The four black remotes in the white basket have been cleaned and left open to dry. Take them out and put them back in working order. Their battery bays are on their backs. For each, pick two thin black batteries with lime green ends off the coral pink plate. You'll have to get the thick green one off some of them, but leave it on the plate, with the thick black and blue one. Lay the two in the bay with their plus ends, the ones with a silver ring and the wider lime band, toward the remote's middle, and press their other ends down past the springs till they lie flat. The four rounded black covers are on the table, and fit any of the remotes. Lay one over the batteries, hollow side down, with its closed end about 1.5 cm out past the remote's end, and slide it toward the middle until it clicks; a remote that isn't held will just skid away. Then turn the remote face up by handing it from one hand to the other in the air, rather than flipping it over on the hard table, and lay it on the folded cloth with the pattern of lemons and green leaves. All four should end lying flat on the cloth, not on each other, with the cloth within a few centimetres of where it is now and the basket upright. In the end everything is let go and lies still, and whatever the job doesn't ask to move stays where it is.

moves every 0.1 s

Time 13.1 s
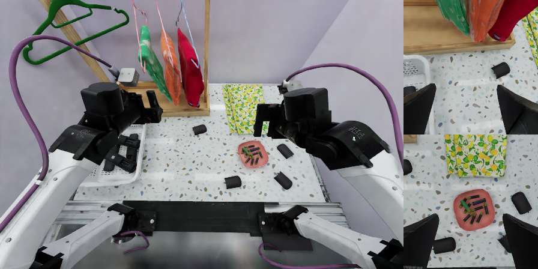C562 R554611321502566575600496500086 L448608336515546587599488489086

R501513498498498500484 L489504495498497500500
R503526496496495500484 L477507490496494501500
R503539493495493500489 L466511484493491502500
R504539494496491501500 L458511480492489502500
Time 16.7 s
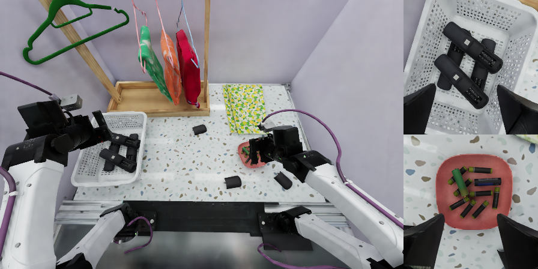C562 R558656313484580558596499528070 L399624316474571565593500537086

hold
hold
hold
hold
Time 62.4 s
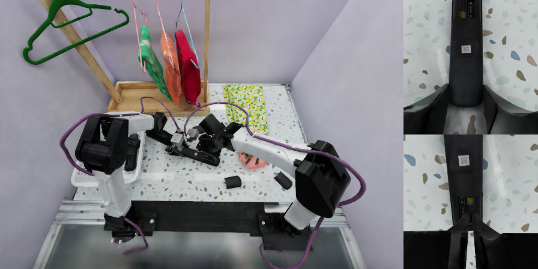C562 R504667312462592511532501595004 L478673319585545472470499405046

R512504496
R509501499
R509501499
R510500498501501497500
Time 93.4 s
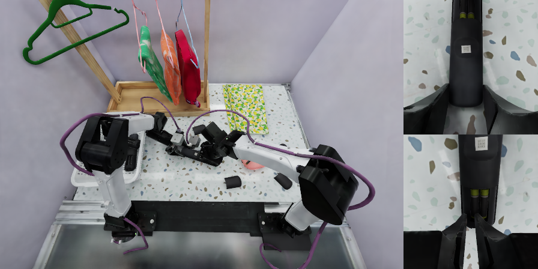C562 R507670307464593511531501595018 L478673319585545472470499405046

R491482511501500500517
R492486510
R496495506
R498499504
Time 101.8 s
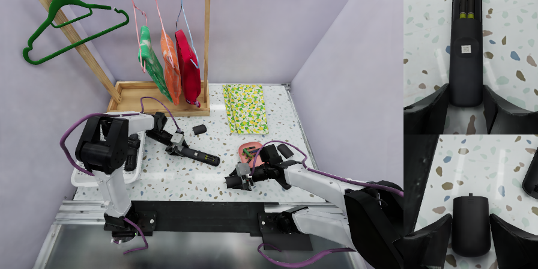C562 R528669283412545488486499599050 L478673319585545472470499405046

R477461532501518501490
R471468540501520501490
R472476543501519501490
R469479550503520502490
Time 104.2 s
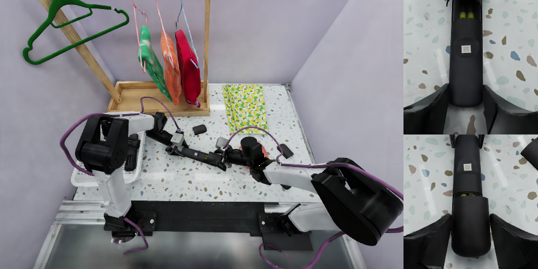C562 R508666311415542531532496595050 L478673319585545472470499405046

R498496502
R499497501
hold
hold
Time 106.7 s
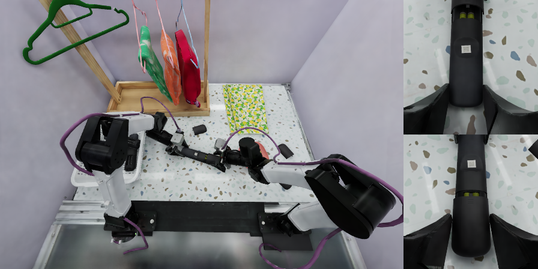C562 R508669309415544528530498595050 L478673319585545472470499405046

hold
hold
R501499502
R501499503
R501499502
R500500501
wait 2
R501503501499500499490
R502506501
R503507500498501499490
R503510499497501498490
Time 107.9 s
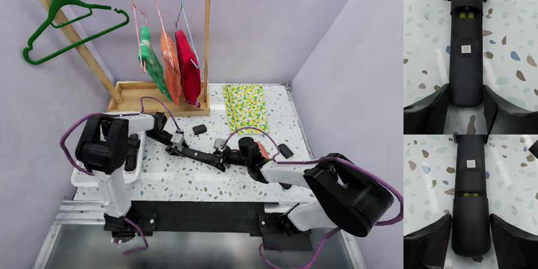C562 R507670310415545527530498595050 L478673319585545472470499405046

R503509499497501498490
R504510499497501498490
R504510499497501498490
R503508499
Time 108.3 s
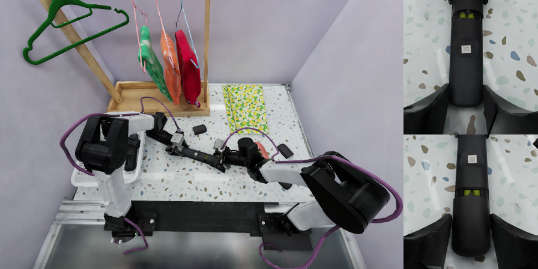C562 R508672309415546527530499595050 L478673319585545472470499405046

R503506500
R503505499
R503505499
R503505499
R503505499
R503505499
R502504499
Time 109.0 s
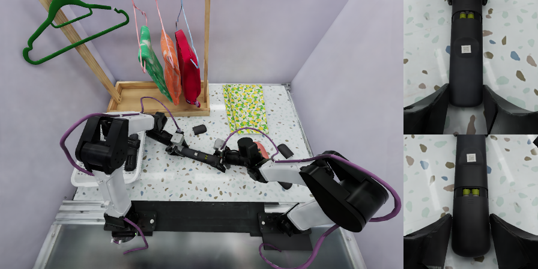C562 R508672310415546527530500595050 L478673319585545472470499405046

R502503499
R502503499
R502503499
R502503499
R502503499
R502503499
R502503499
R502503499
R502503499
R502503499
R500503499
R498503499
R496503500
R494504500
R488500502500500500490 L502500498
R483495505501499501490 L505500495499501499490
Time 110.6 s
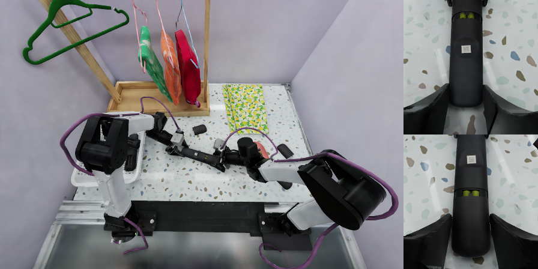C562 R507672310415545526529500596050 L478673319585545472470498405046

R479490506504498503490 L509501491497502498490
R476485505506497505490 L513502486496503497490
R472478505508495507490 L518502481494504496490
R466472505511493509490 L522503476492505495490
R461467506512492511490 L525503472491506494490
R457462506514491512490 L529503468490507493490
R455459506515491514490 L530503466489507493490
R452456506516490515490 L532504464488508492490
R450455506517489515490 L533504462487508492490
R449452506518489516490 L534504461487508492490
R449452506518489516490 L534504461487508492490
R449453506518489516490 L534504461487508492490
R449452506518489516490 L534504461487508492490
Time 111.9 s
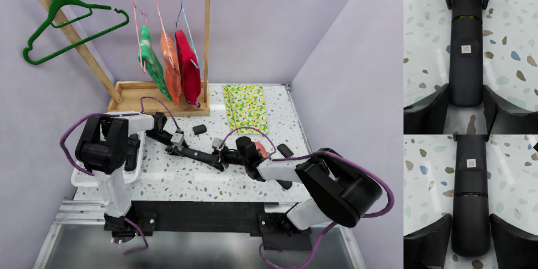C562 R506672311415545526529500596050 L478673320585545473470498405046

R449452506517489516490 L534504461487508492490
R459463506514492512490 L527503470490506493490
R467471506511494509490 L521502477492505495490
R468473506510494509490 L520502478493505495490
R474479506508496507490 L516502482494504496490
R479483505506497505490 L513502486496503497490
R483487505505498503490 L510501489497503497490
R485490504504499502490 L508501491497502498490
R488492504503500502490 L506501493498502498490
R490494503502500501490 L505500495499501499490
R492496502501500500490 L503500496
R494498502501501500490 L502500498500501499490
R496500501500501499490 L500500500500500500490
R497501501499502498490 L499500501
R497501501
R497501501
R497501501
R497501501
R497501501
R497501501
R497501501
R497501501
R497501501
R497501501
R497501500
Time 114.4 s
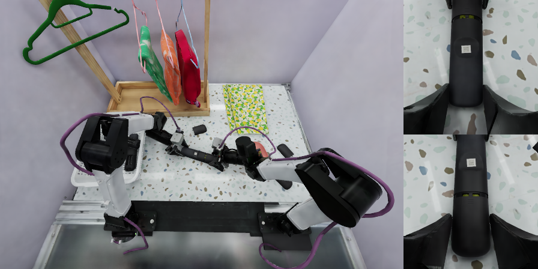C562 R506672311415545526529500596050 L478673320585545473470498405046

R497501500
R497501500
R497501500500501499519
R497501500500501499519
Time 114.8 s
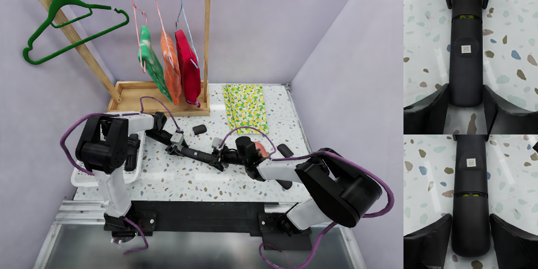C562 R506673311416546527530500595058 L478673320585545473470498405046

R497501500500501499518
R495496500
R495494500
R495494500
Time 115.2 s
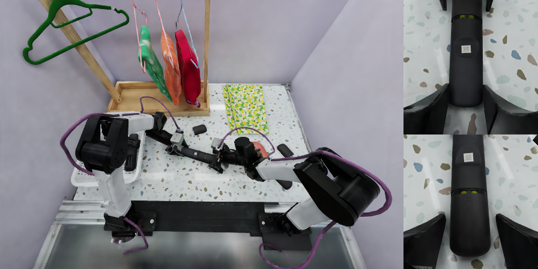C562 R506674311417548528532500595067 L478673320585545473470498405046

R496495500
R496487500
R497480501
R499466500501498502500
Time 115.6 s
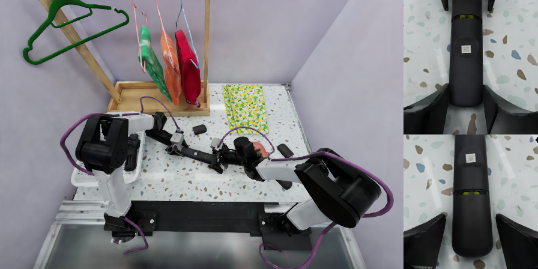C562 R506673310417549527532501595067 L478673320585545473470498405046

R499453500503497504500
R508451491504494506500
R517459480503491507500
R517477479501491505500
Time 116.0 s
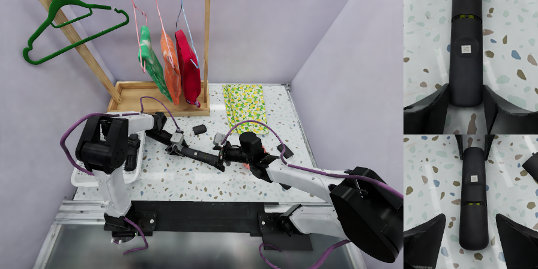C562 R506658309413543526529499596067 L478673320585545473470498405046

R525496472500490504468 L500490497501499500490
R530509465500489503468 L500480496501498500490
R527511468500490503478 L501480495
R524506470503490505500 L501480481501495500490
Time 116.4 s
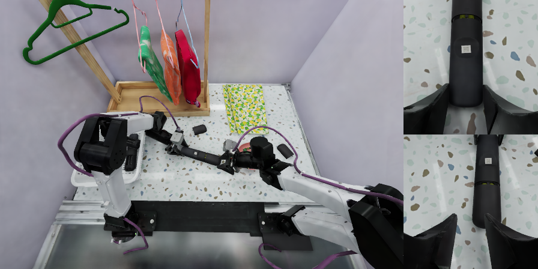C562 R514659301411542520523502597036 L478672319585545473471498404046

R520503473505489506500 L502483466501492500490
R523507471505489506500 L503487459502490500490
R523509472505489507500 L505489464505489499490
R521511472506488507500 L506492472507488498490
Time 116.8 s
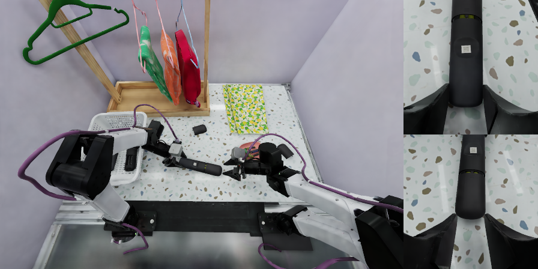C562 R520662294409539515518502598036 L477670303586546478479493403046

R519513472505488507500 L505495474507488498490
R514512477506489507500 L505497478507489498490
R509510482507490508500 L505496486508490499490
R507510486507491507500 L505496492508490499490
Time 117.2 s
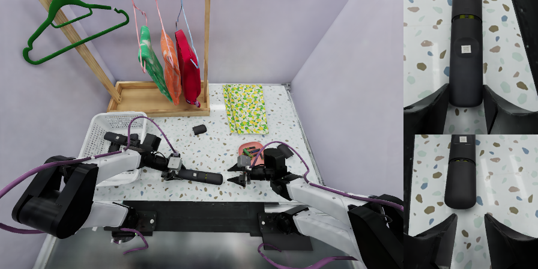C562 R524667289407536510511503599036 L477670291587546485487493401046

R506509488506492506500 L504497496507491499490
R505505490506493506500 L504497498507493498490
R503502492506494506500 L503496502507494498490
R503504491505495505500 L503498504507495498490
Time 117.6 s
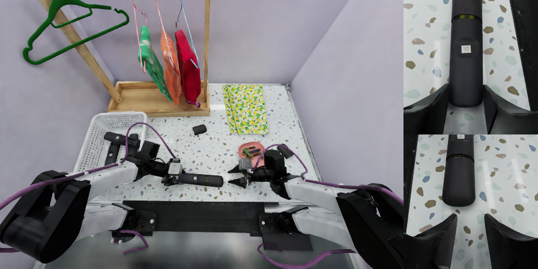C562 R525669288406533507508501600036 L478671287588547490493493401046

R503504491504495505500 L503499505507495498490
R503505492504496505500 L502501504507496498490
R503505493504496505500 L502502504507496498490
R503505492504496504500 L502503504507496499490
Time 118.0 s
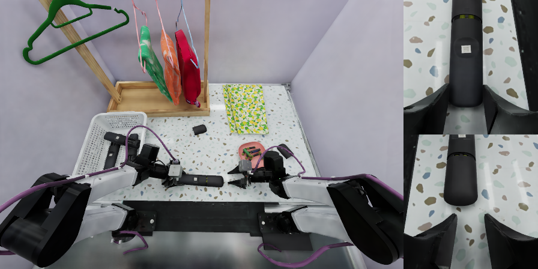C562 R525671287406532506506500600036 L478672286589546493495494400046

R503502493504496504500 L502502504507496499490
R503500493504496504500 L501501505506497500490
R503499493503497504500 L500500505506497500490
R503499493502497504500 L499500506506497501490
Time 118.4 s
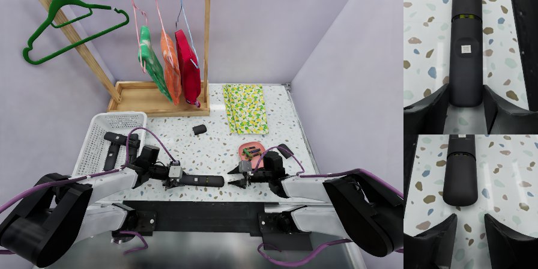C562 R525672287405532505505499600036 L478673286589545494496494400046

R503499493502497504500 L499500506506498501490
R503499493502497504500 L499499506506498501490
R502499493501498503500 L499499506505498501490
R501499494 L499500506504498501490
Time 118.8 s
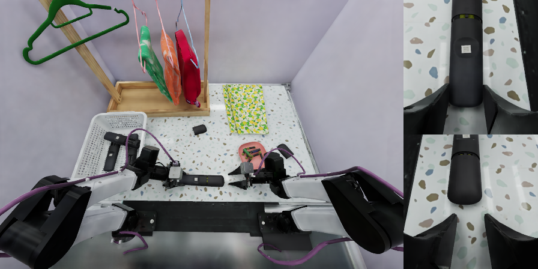C562 R526672286405529504503498600036 L478673286589546496497497400046

R500499497 L499500505503498500490
L500500503
hold
hold
